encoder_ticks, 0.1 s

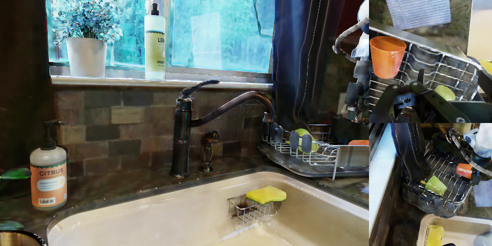R joints -10 -9 -18 -130 -3 126 -24, 448 -245 205, 6 -3 -100, 7 100 -2, 78. Camera 124 583 296, 82 -54 -19, -54 -84 6
1933,1945,1840,567,2016,3481,1770,78

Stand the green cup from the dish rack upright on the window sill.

1934,2077,1826,728,2114,3378,1781,78
